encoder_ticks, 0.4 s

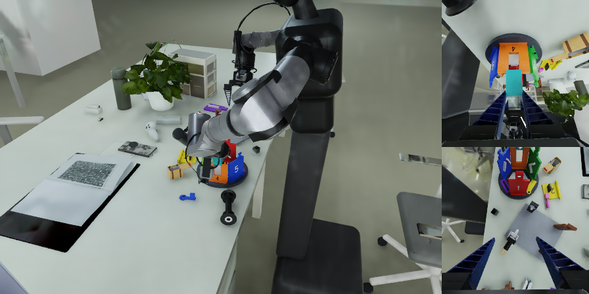R joints -25 -68 25 -125 -85 74 -138, 267 -162 177, -4 50 -86, 100 9 1, 92. L joints -21 85 -49 -107 133 42 8, 262 195 146, 4 -70 -72, 100 4 1, 36. Camera -52 1177 834, 25 -80 -54, -96 -29 0
1765,1274,2338,621,1079,2892,483,92,1804,3020,1489,829,3564,2531,2140,36

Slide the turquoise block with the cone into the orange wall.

1765,1274,2338,621,1079,2892,483,93,1805,2987,1478,861,3548,2532,2153,21
